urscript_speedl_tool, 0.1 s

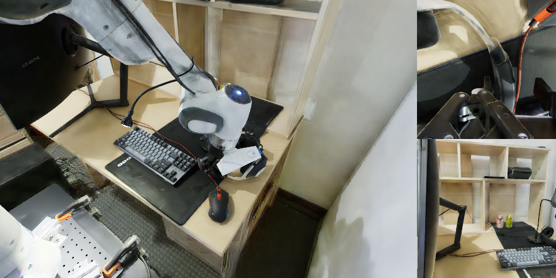R 20 587 526, -14 97 18, -86 -3 -51, 55. Camera 628, 0 65 76, 100 0 0

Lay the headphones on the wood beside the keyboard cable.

speedl(in_tool([0.001, 0.004, -0.002, 0.01, 0.03, 0.01]), a=5)
rq_move(212)
